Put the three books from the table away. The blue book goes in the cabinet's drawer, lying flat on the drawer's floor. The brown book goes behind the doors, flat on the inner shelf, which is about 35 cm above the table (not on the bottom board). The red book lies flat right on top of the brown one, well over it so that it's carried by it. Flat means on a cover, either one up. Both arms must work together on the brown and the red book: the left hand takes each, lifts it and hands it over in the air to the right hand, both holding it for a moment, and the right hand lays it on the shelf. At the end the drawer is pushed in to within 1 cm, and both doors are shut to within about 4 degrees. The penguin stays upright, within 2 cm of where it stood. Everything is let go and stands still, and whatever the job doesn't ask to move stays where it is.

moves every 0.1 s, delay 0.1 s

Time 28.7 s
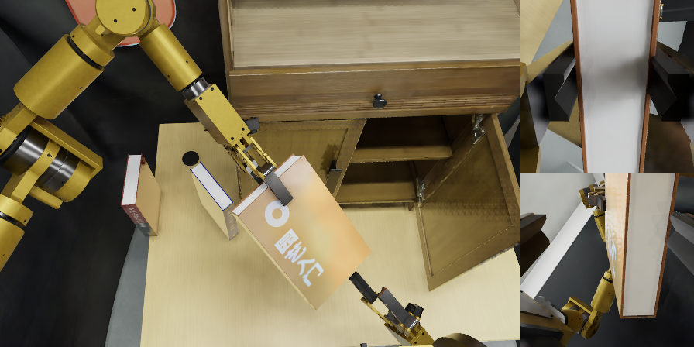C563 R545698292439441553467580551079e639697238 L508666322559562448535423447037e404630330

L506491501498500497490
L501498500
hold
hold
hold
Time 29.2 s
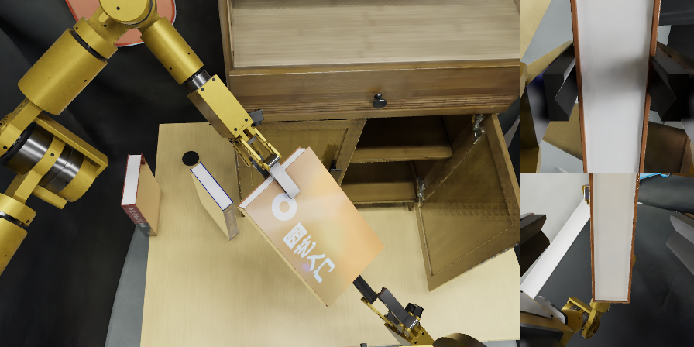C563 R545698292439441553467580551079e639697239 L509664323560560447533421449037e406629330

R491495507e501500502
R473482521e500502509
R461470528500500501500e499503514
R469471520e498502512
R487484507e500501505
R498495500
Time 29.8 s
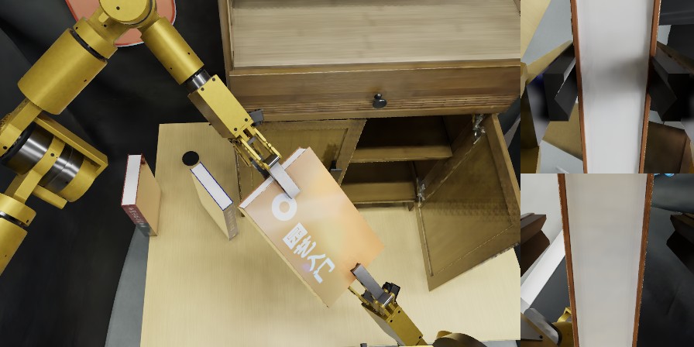C563 R532688301439440553466579551079e638698243 L509664323560560447533421448037e406629330

hold
hold
hold
R500500500499499500460
R500500500499499500460
R501500500500500500460
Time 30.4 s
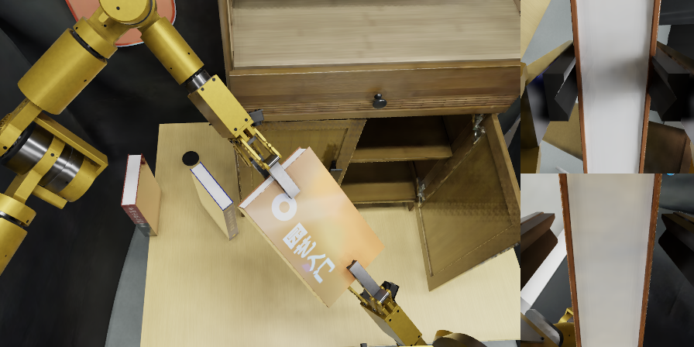C563 R531687301439440552466579550051e638698243 L509664323560560447533421448037e406629330

R500500500500500500460
R500500500500500500464
R500500500500500500464
R500500500500500500464
hold
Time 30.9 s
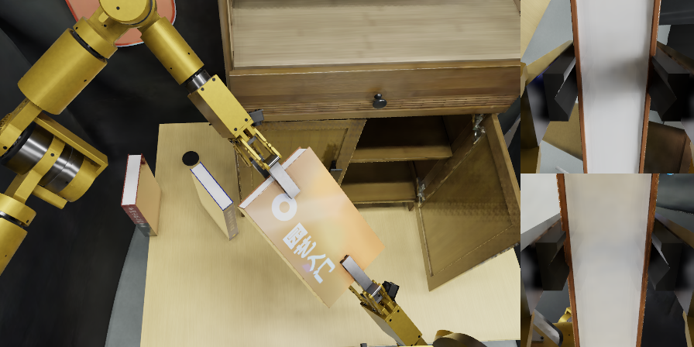C563 R531687301439441553466579550037e639698243 L509664323560560447533421448037e406629330

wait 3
L500500500500500500540
L500500500500500500540
L501500500500500500539
L500500500500500500520
L500500500500500500505
hold
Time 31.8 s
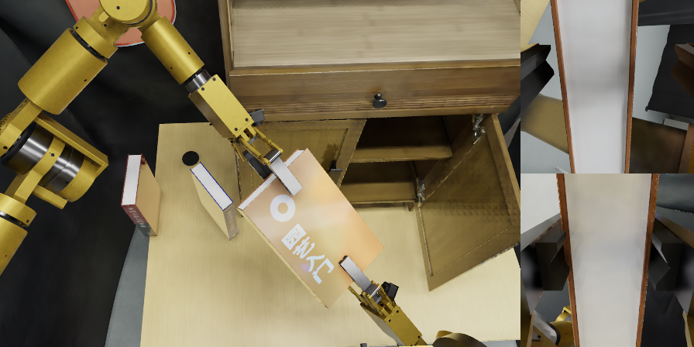C563 R531689301438442553467580550037e639698243 L509664322560559447533421448079e407629329

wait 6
R503499502499501501490e500500499
R512496505497505503490e500499495
R523495509494510505490e499499490
R533497512491514507490e498498486
R541503514489518507490e498497484
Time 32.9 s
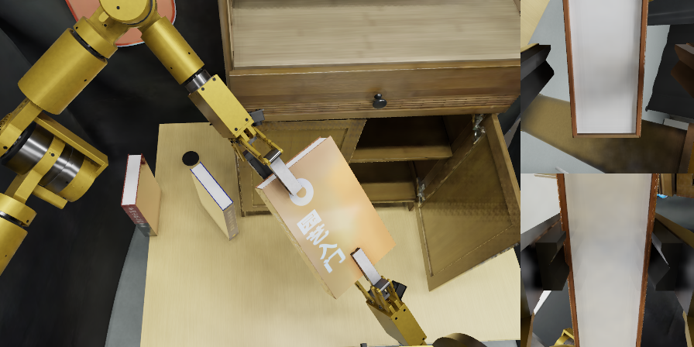C563 R541686306451442565468582548037e639697239 L509664322560559447533421448079e407629329

R547511514486520505490e498496482
R550519511484521503490e500495481
R550526506484520501490e498495481
R546530501484518500490e498495482
R539530497486516499490e497496485
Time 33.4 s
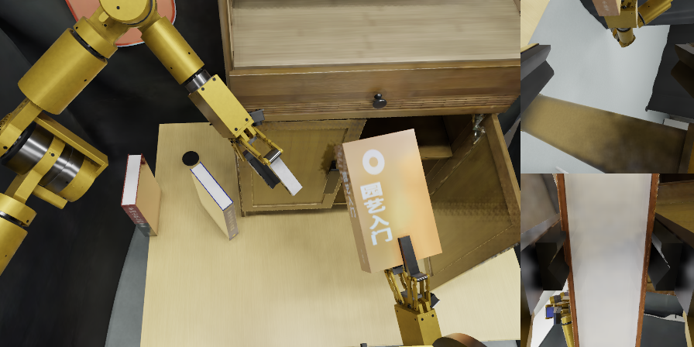C563 R569697312485463592481592534037e638696231 L509664322560559447533421449079e407629329

R529524495489512498490e497497489
R516515495493507498490e500498493
R505505497497502499490e500499497
hold
hold
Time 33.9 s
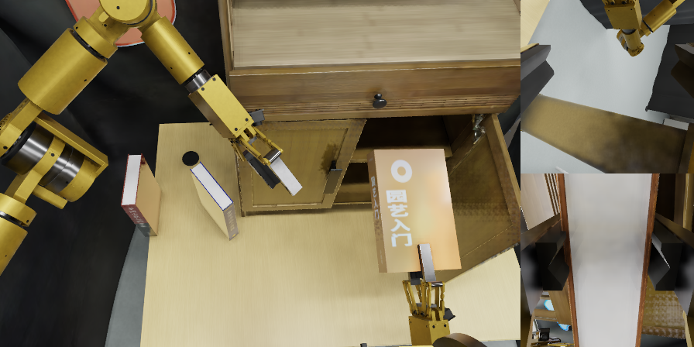C563 R577704311496474597487596525037e637695227 L509664322560559447533421449079e407629329

hold
hold
R502505509499501499490e501501504
R507515534496503496490e504503514
R513523564492504493490e510504527
R518524584490505493490e514504538
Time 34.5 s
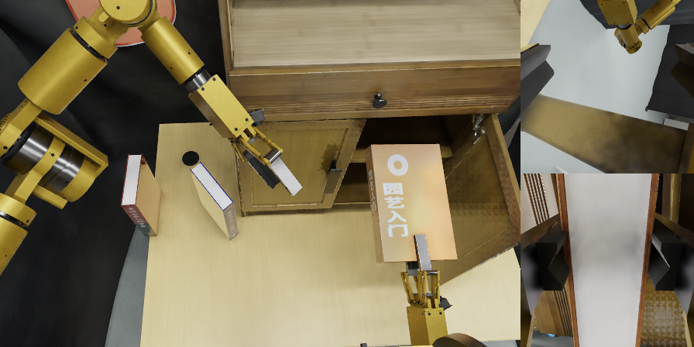C563 R579712325498483599494598517037e639695233 L509664322560559447533421449079e407629329

R518518592490503495490e514503543
R512508590491501497490e515500544
R505497578493499499490e513498541
R498491560495497501490e511496533
R497490536498497501490e507496520
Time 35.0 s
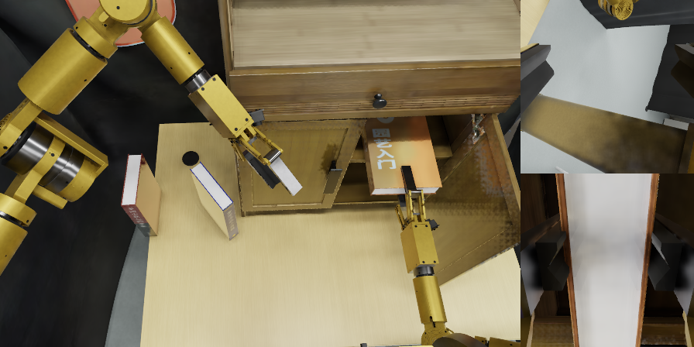C563 R583719366498501600499600499037e645695251 L509664322560559447533421449079e407629329

R499493514e503498508
R500497503
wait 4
R500501500
hold
R500502500
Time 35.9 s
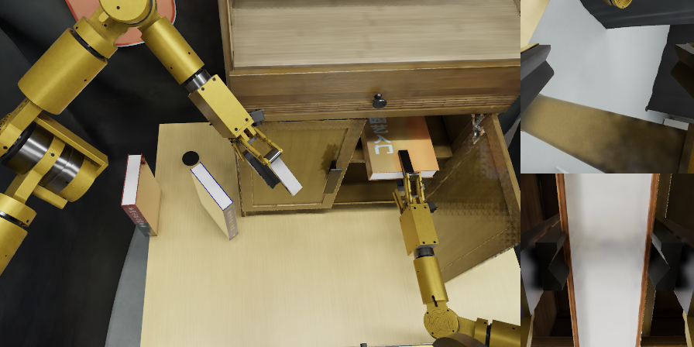C563 R583717370496501600499600499037e646695255 L509664322560559447533421449079e407629329

R500503500
R500503500
R500503500
R500503500
R500503500
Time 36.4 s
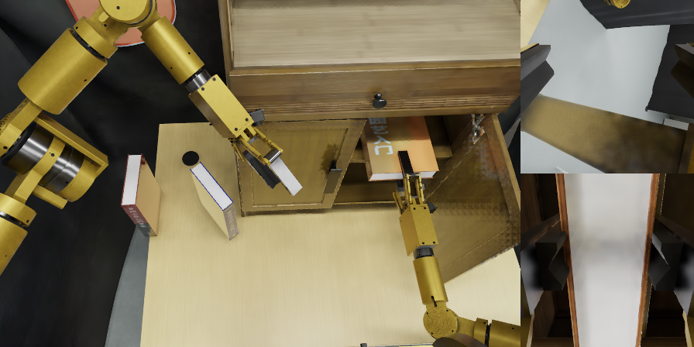C563 R583719370496501600499600499037e646695255 L509664322560559447533421449079e407629329

R500503500
R500503500
R500502500
R500502500
R500503500
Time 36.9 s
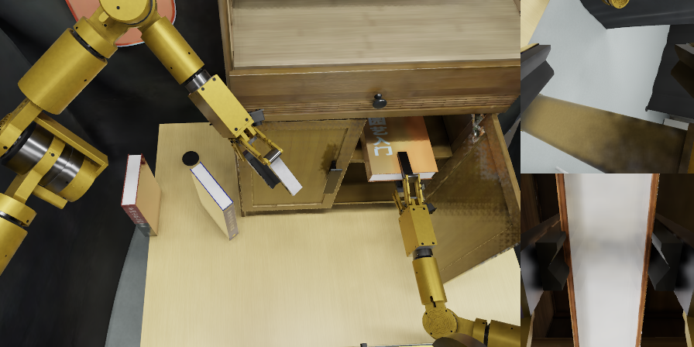C563 R583720370496501600499600499037e646695255 L509664322560559447533421449079e407629329

R500503500
R500503500
R500503500
R500503500
R500503499
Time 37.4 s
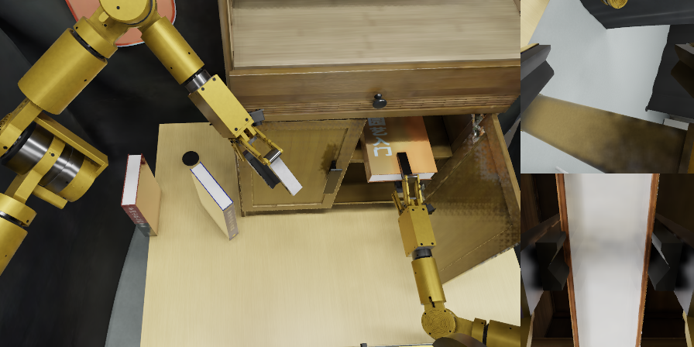C563 R583720370496501600499600499037e645695255 L509664322560559447533421449079e407629329

R501503499
R500504500
R500500500
R500500500
hold
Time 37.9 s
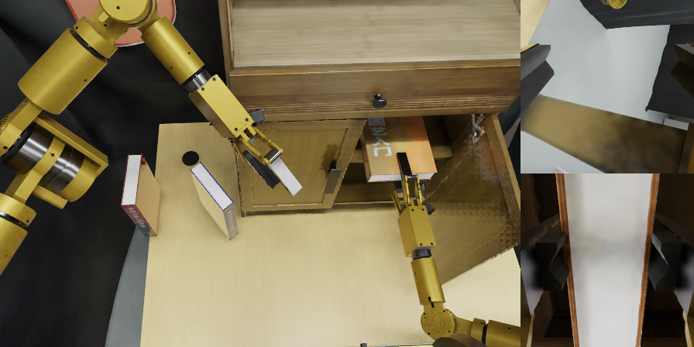C563 R583721370497500600499600500037e645695255 L509664322560559447533421449079e407629329

R500502500
R500501500500500500540
R500501499500500500540
R500501500500500500540
R500501500500500500522
R500501500500500500507
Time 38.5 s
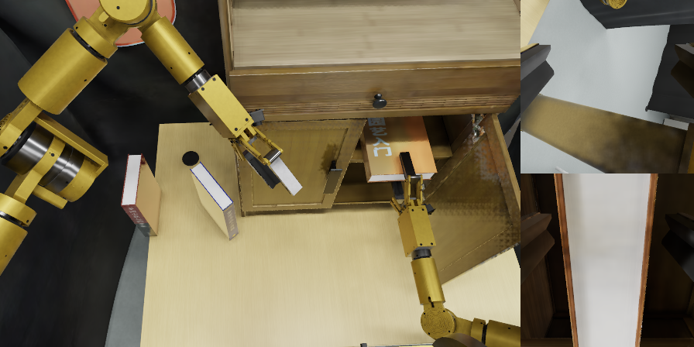C563 R583721370497500600499600500079e645695255 L509664322560559447533421449079e407629329

hold
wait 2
R500499494
R500498488
R500498486
R501499486
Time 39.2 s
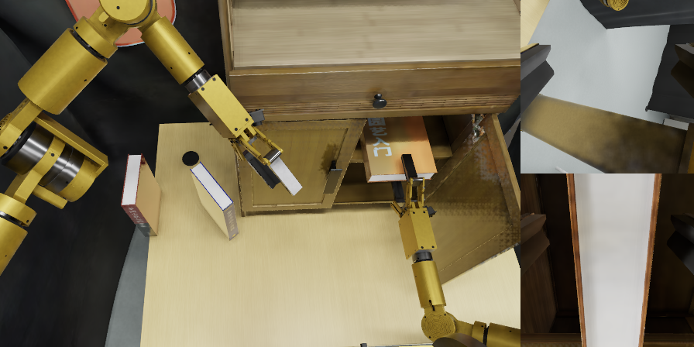C563 R583720367497500600499600500079e646695253 L509664322560559447533421449079e407629329

R501499486
R500499486
R500499486
R500499487
R500500490
